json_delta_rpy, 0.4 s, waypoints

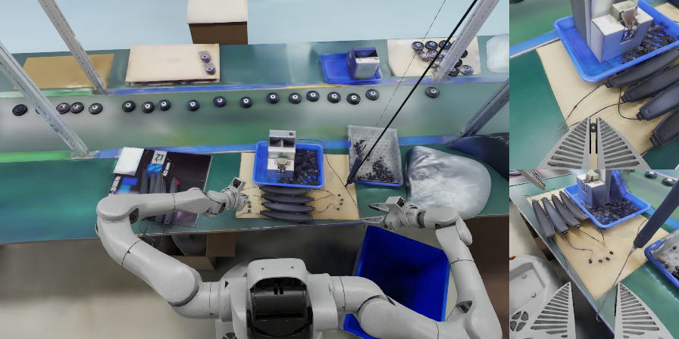R 364 -428 100, 40 49 -77, 77 -64 0, 69. L 487 86 50, 44 -31 -84, -57 -82 0, 9. Camera -95 39 1341, 49 0 -87, -4 -100 -2

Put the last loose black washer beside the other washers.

{"right": {"position": {"x": -0.8, "y": 0.5, "z": -0.5}, "rotation": {"roll": -0.1, "pitch": -0.2, "yaw": -0.3}, "grip": 0.58}, "left": {"position": {"x": 1.7, "y": 4.7, "z": -10.2}, "rotation": {"roll": -0.2, "pitch": -0.4, "yaw": 0.2}, "grip": 0.06}}
